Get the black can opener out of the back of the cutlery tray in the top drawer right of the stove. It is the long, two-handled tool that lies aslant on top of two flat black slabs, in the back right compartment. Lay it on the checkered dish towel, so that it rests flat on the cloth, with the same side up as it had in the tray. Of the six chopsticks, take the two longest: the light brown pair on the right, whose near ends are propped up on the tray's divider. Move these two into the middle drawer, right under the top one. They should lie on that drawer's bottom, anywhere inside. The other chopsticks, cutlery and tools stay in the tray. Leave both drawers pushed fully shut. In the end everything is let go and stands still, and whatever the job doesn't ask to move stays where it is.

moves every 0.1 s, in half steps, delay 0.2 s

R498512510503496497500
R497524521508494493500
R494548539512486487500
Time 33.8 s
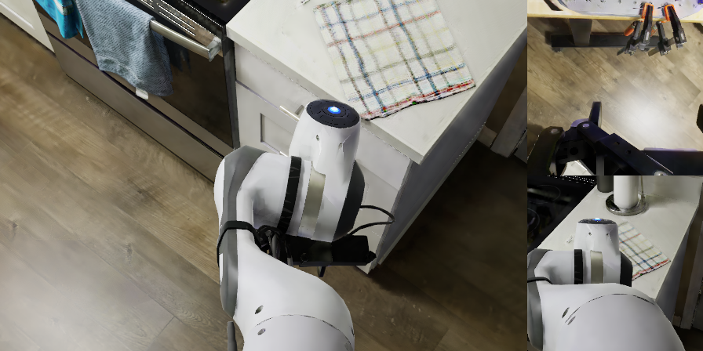C564 R510794351487594467401484494088e503690260

R494566551515482481500
R492576555516480478500
R492580558517478477500
R493580559519478476500
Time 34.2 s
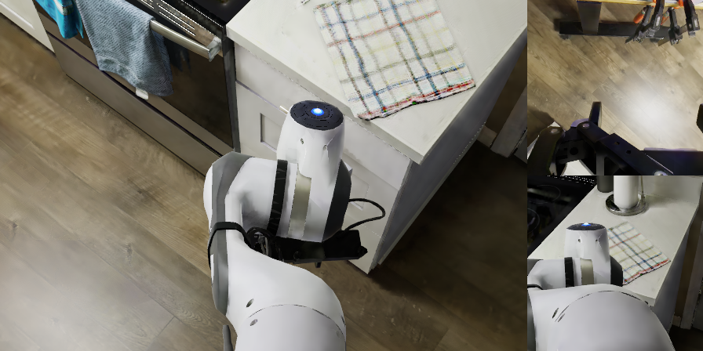C564 R509799356494596473401490488088e503690263

R493580562520480477500
R496560544514486483500
R496560544514488483500
R495562549517486480500
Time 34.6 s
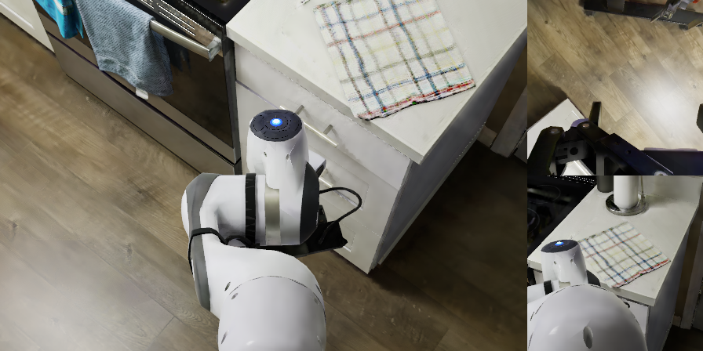C564 R508812366507598483403503475088e501690271

R493570559520484477500
R491556542515488484500
R490562543515486484500
R492564549517486483500
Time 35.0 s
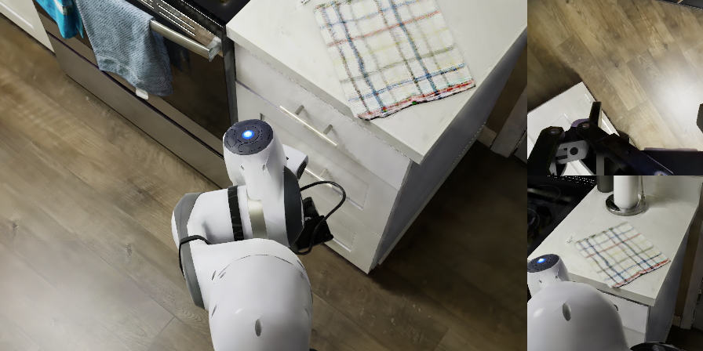C564 R507821374517598492406514468088e500690279

R492572558520482480500
R490558543515488484500
R488562545515488484500
R489564552517486483500
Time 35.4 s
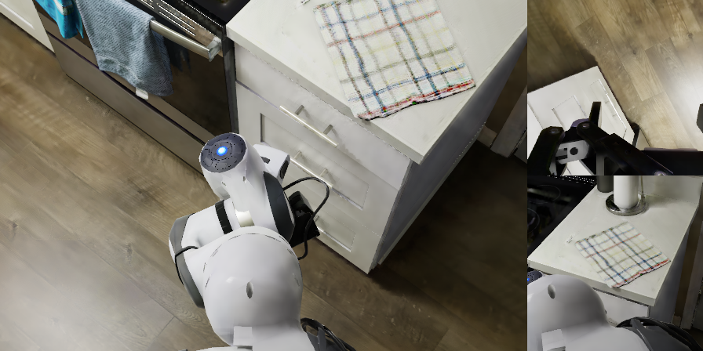C564 R506828380525597501411524462088e498692287

R488570563521484482500
R489556552515488487500
R488562556515488487500
R488564563517486486500
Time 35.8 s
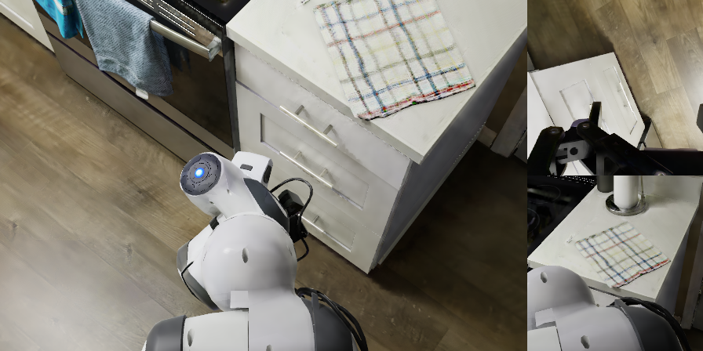C564 R505838387534593512418536456088e497695298

R489572573520484483500
R492560558515488487500
R490564559515488487500
R493566565518486484500
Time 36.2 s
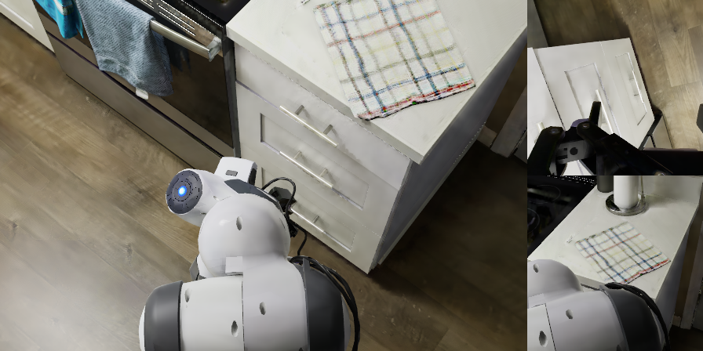C564 R504845393540589521424545453088e495699307

R491572572521482482500
R492560558515488487500
R492564560517486486500
R494566566518486484500
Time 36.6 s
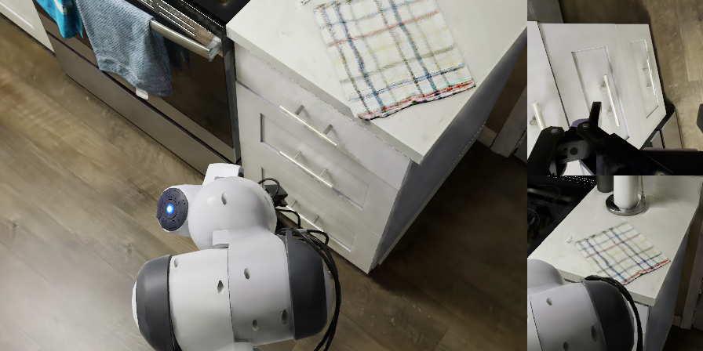C564 R502854401544584532432555451088e491706317

R496570572521482479500
R500558558517488483500
R497562561518486481500
R497562566520484480500
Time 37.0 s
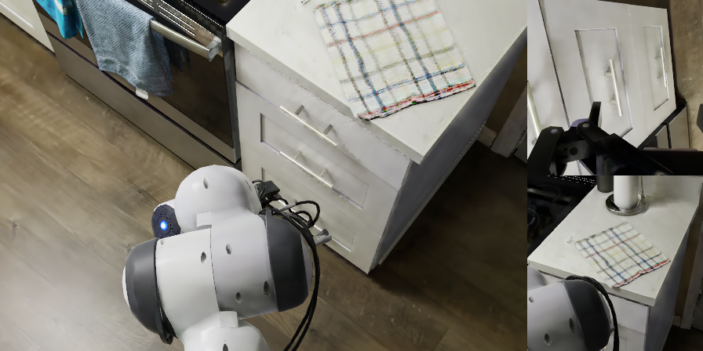C564 R500864409547577543442564450088e486715327

R495568573523482480500
R496556559518488484500
R495556555517488486500
R498550552517488486500
